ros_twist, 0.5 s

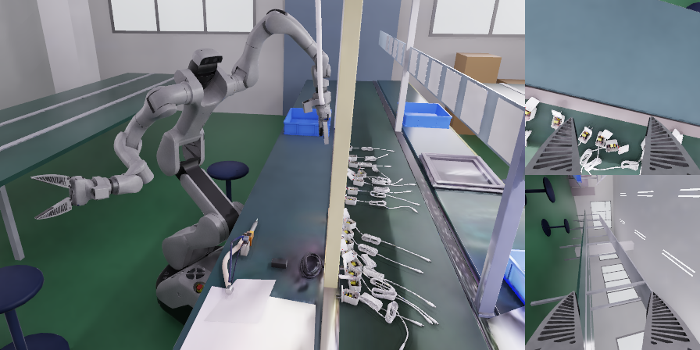R 46 -789 266, 0 -98 18, -13 18 98, 119. L 319 483 218, 8 8 -99, -70 71 0, 119. Base. Head 0 30. Camera 1333 -1174 822, -60 70 -39, 76 65 0

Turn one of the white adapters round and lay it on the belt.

right_twist: {linear: {x: 0.000, y: 0.000, z: 0.000}, angular: {x: 0.00, y: 0.00, z: 0.00}}
right_gripper: {position: 0.119}
left_twist: {linear: {x: 0.000, y: 0.000, z: 0.000}, angular: {x: 0.00, y: 0.00, z: 0.00}}
left_gripper: {position: 0.119}
cmd_vel: {linear: {x: 0.050, y: -0.003}, angular: {z: -0.076}}
head: {pan: 0.00, tilt: 0.00}
